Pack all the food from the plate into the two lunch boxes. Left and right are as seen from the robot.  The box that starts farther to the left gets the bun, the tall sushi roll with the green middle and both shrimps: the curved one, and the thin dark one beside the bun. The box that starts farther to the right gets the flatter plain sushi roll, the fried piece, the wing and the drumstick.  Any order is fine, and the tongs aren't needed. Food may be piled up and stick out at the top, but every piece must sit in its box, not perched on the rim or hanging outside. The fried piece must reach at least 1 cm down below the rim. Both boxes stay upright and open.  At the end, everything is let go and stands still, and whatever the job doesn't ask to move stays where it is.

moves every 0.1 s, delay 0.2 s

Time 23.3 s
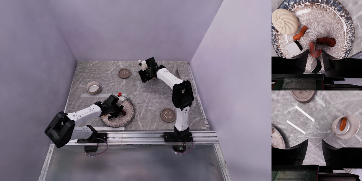C558 R521713414463580547578500562053 L467734348529588538580499441050

L499507494499503501487
L498499494499502502487
L497492494498502502494
R494499490499499500500 L497477494498501502494
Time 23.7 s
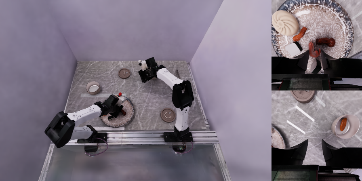C558 R521713414463580547578500562053 L468734348530588538580499440044

R488499480499498499500 L497462495498501502494
R484499471 L498449500500500500504
R481499463498497499500 L498444502
R481494463 L494449499
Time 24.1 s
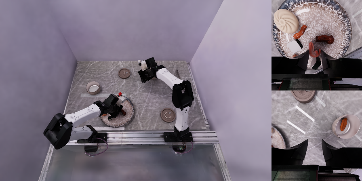C558 R520713413463581546578500563053 L467729347529589537579500439044

R482487465501498500500 L483460506497498502500
R483486464 L473468515497497503500
R484488464501499499500 L468475520497496503500
R483491462501499499500 L467482523498497502500
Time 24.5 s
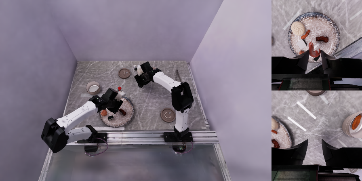C558 R513714401462583541575501566053 L466713350530587539580500440044

R482492462500499499500 L469486525498499501500
R485494462500499499500 L471488526499499500500
R485493462500499499500 L471488530499499500500
R487493462500500498500 L472488531500500500500
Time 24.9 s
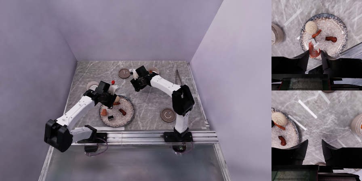C558 R507714391462583540572501569053 L456710357525589539584500445044

R487493462500500498500 L471488533501500499500
R494494471 L479490523
R495496471499501498500 L479490523501500499500
R495496470499501498500 L478489526501500499500
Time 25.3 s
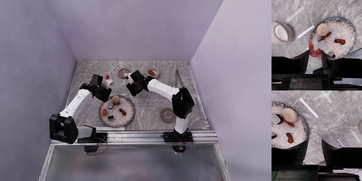C558 R500713381461584538570501572053 L446709367523590538586500449044

R491497464499500498500 L472488534502498499500
R493496470 L477489526
R493497469500499498500 L477491524502499499500
R494497471 L477491527502499498500
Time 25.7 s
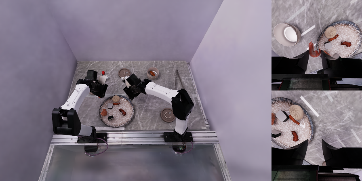C558 R495713373461585536569501573053 L438709375521590539587500451044

R492498467500500498500 L471492534502498498500
R496498473 L476493526501497498500
R496499472 L477495525501498499500
R497501474500501498500 L477496527502498499500
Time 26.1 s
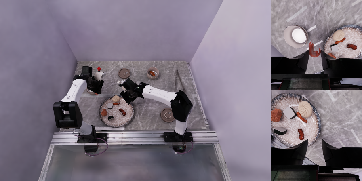C558 R490713365461586534567501575053 L430709382520590539589500454044

R496501472 L474497532503498498500
R499501478500501498500 L478497524502497498500
R499502480500500497500 L481497521503498499500
R501503484500501497500 L485494521504499499500
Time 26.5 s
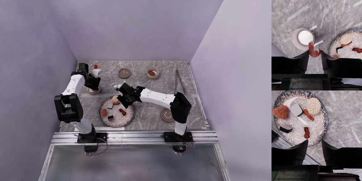C558 R486714357461586532565501576053 L423711389519590539590500457044

R501503484500501497500 L485494523504499499500
R499504484 L484496522504499499500
R500504487 L486495517503498499500
R501504490 L488494515503499498500
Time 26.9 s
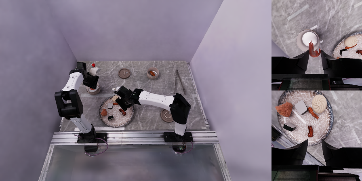C558 R484714352461587531565501576053 L419713394518590539591500458044

R502505492501501497500 L490492514504499498500
R502505492501501497500 L490493514504499498500
R501506492501500497500 L490494512503499499500
R501507492500501497500 L491494513503499499500
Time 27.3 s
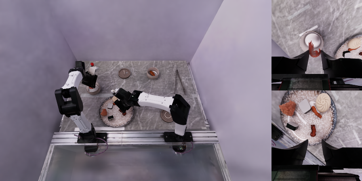C558 R483714349461587531564502577053 L416715397518590539591500459044

R501507493500501497500 L491493514504499499500
R502506495501501497500 L492492511504499499500
R503504497501501497500 L493491509504499499500
R504503498501501497500 L494490508503499499500
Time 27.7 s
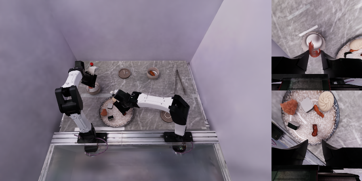C558 R482715347461587530564502577053 L415716398518590539591500459044

R504503499 L495490508503499499500
R504503499 L495490508503499499500
R503502499 L496491506503499499500
R502501499 L496493504
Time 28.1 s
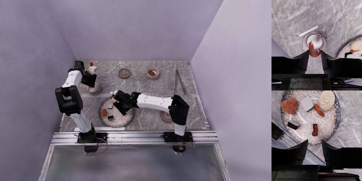C558 R482716347462587530564501577053 L414715399517590540591500460044

R502501499 L498496502
L500497501
L501498501
hold
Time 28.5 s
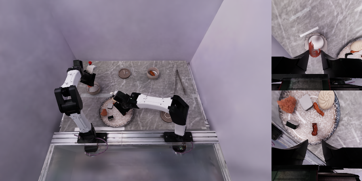C558 R483716346464588531564499577053 L413714400517589542592501461044

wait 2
R494509502 L503509503
R489518505 L505518507
R486530506 L504530508499500499500
R484536506 L505541506
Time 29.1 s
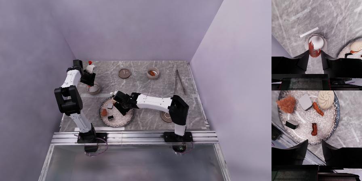C558 R483718347465588531565499576053 L413714401518589543592501460044

R486533505501500504500 L505543502
R491531504502500504500 L506540500
R495527502501500503500 L505529502
R496522501 L505522502
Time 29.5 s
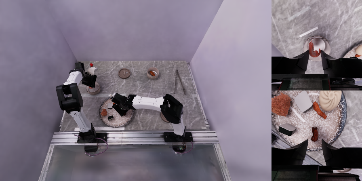C558 R480727348466589531565498576053 L413723402518589541592499460044

R496516501 L505515501501500500514
R498514500 L505512499500500500510
R499512500501500501494 L506510498499500500508
R500513499500500501494 L506510496
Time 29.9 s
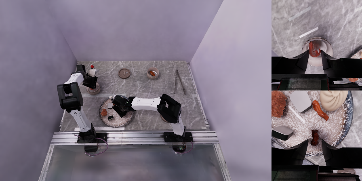C558 R479732348465588531565499576053 L413728403518589543592500460050

R502511499500500500487 L506501495
R502509498500499500487 L506491495
R503509498500499500487 L506476495
R503509498499499500487 L505461495
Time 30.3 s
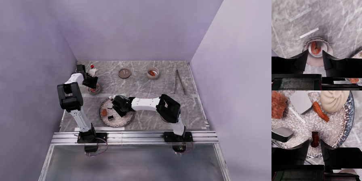C558 R478734349464588532565499576042 L413728404518588543592501460055

R503509497499499500487 L505459498
R504509497499499500487 L510456488500497500500
R505509496499499499487 L515456477499495500500
R505509496498499499487 L515462476499495500500
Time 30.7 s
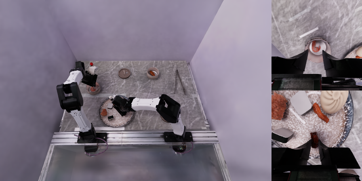C558 R477733349463587533565499576027 L413721405518589542592500460055

R505499496498499498494 L517471470499492501506
R505490496498499498494 L518484464498489501506
R505475496498499498494 L520495457497487501507
R505460496498499498504 L520497458497487501500
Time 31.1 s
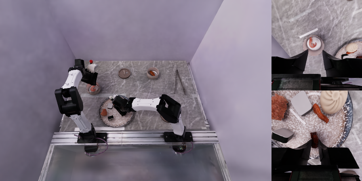C558 R477733349462586533565499576026 L418711400518588544593500463058

R504455497 L514495470499488502500
R500442501 L511495476501488502500
R500434504500500503500 L510497476501488502500
R501428506501501504500 L511499472501488502500
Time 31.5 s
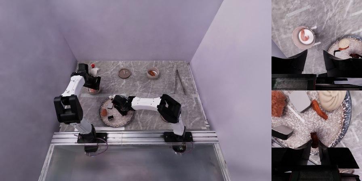C558 R479730348467589531565497576026 L425710388515589543596498471062

R509435516501504504500 L512496472501488502500
R520445524501506504500 L512496474502488502500
R530455534501509503500 L512497474502487502500
R524464527501507502500 L507500480501489502500
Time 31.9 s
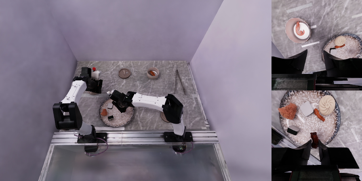C558 R478717350465588532566498575026 L430710380512589543598498478062

R521466527502506504500 L507500480501489502500
R519467528503506505500 L507500478501488502500
R523467535504507505500 L510501471500488502500
R520469530504506505500 L507500477500490502500
